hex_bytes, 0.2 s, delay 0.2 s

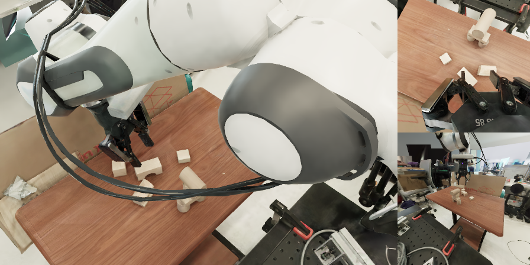R -123 635 499, 40 90 -16, -36 0 -93, 58. Camera 736, 0 75 66, 100 0 0

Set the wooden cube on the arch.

7387DB83785D6F76A2583
